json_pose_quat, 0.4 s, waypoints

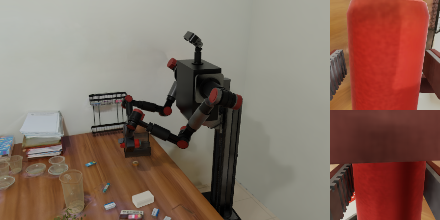R 438 -2 205, 5 70 -71, -2 -71 -70, 45. L 471 -1 202, 1 -72 -70, -1 -70 72, 59. Base. Head -6 51. Camera 656 1542 978, -24 -91 -34, -97 26 0
{"right": {"position": [0.438, -0.002, 0.205], "rotation": [0.381, -0.924, 0.018, -0.021], "gripper": 0.045}, "left": {"position": [0.471, -0.001, 0.202], "rotation": [0.389, 0.921, -0.005, 0.006], "gripper": 0.059}, "base": [0.000, 0.000, 0.000], "head": [-0.104, 0.891]}

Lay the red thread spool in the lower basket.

{"right": {"gripper": 0.000}, "left": {"position": [0.471, 0.003, 0.206], "rotation": [0.389, 0.921, -0.006, 0.006], "gripper": 0.070}, "head": [-0.104, 0.888]}
